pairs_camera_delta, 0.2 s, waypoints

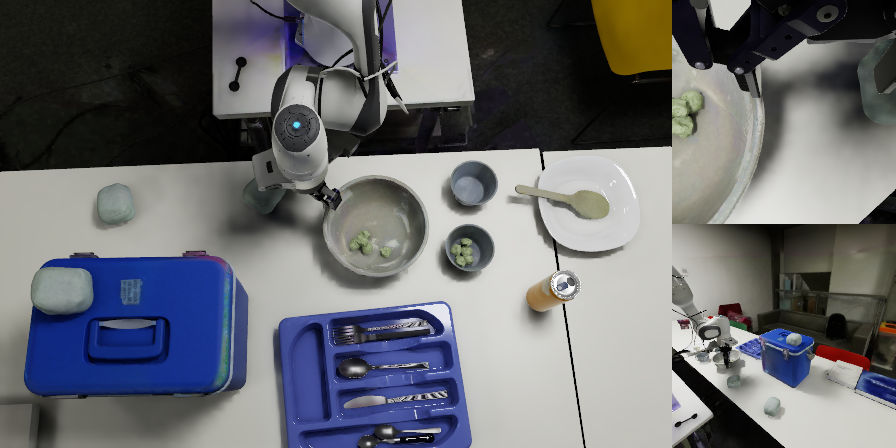R -56 -61 1225, 1 25 97, -85 -51 14, 88. Camera 1248, -1 -28 -96

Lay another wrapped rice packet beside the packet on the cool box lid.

position x=-36 y=-5 z=+1 rotation rx=-1.7 ry=-0.2 rz=+1.1 grip=+1
